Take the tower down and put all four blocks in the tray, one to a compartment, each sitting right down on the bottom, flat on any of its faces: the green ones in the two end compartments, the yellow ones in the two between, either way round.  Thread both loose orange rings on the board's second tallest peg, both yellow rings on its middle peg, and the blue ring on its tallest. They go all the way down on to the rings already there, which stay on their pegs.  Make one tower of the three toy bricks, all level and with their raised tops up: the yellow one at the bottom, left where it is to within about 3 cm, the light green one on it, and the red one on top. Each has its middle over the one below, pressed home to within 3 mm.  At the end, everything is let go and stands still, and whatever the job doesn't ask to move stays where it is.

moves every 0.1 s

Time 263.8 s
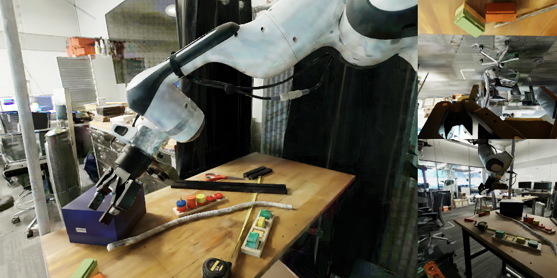C514 R435570356449570450569498428076e568479347

R494541504496496508500
R491528504498499507500
R490529507499501506500
R489531508500502506500
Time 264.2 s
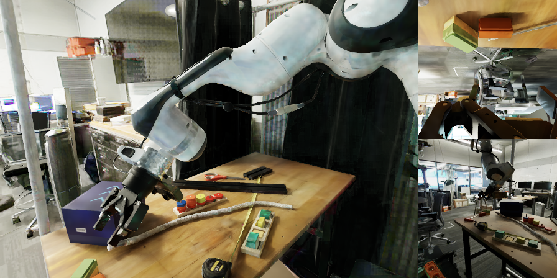C514 R437582354451567445572496431076e566483353

R490535509500502506500
R489530509500502506500
R489528510500502506500
R488524511500502506500
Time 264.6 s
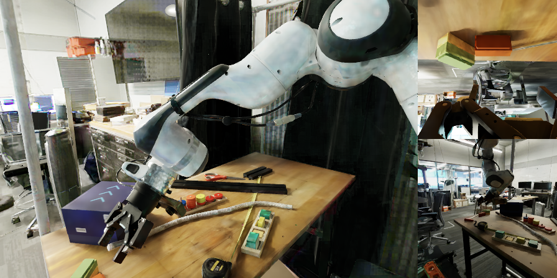C514 R438592353451567444573496431076e564487357

R488520512501502506500
R488517512501502506500
R488514512501503505500
R488512512501503505500
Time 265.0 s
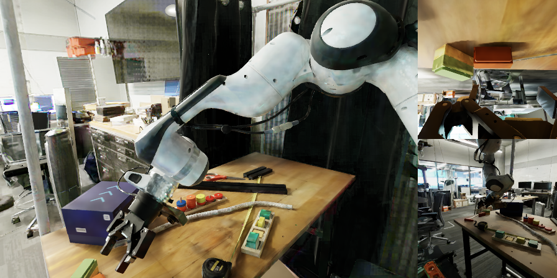C514 R438598353450566444573497432076e563490360

R488510512501503505500
R488509512501503505500
R488509512501503505500
R488509512501503505500
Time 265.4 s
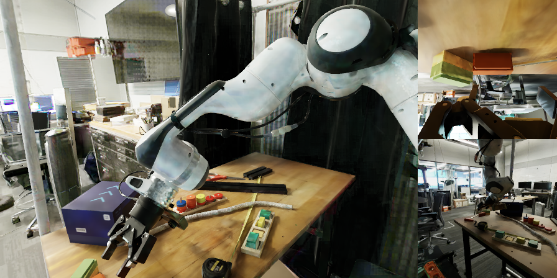C514 R439601353450565443573497432076e563491361

R488507512501503505500
R488504513501503504500
R488502513502503504500
R487500513502503504500
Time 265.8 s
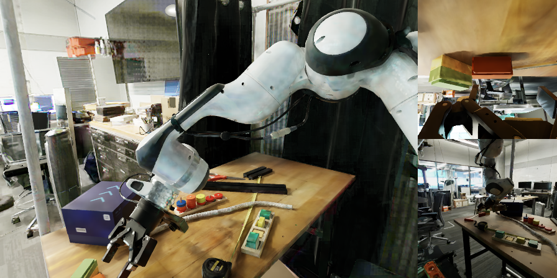C514 R439602353450565443573497432076e562492362

R487500513502503504500
R488499513502503504500
R488499511501502504500
R490499508500501503500
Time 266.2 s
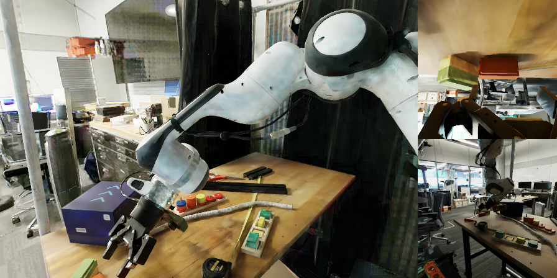C514 R437602355448565445572500431076e562493362

R492499505
R495500502
R497500500
hold
